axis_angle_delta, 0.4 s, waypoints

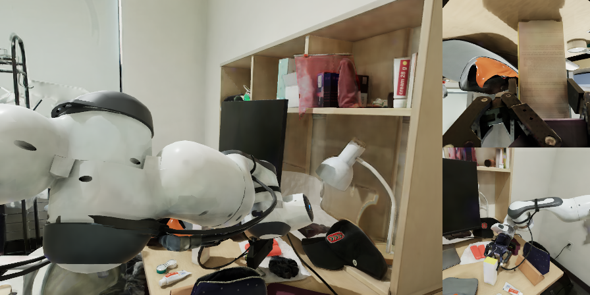R 622 174 80, -38 80 -47, -90 -43 0, 57. Camera 234 -495 472, 54 83 -14, 84 -55 2

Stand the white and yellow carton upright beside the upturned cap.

position: 0.5 -1.5 0.9; rotation: 0.69 0.07 -0.72 0.2; gripper: 8.0
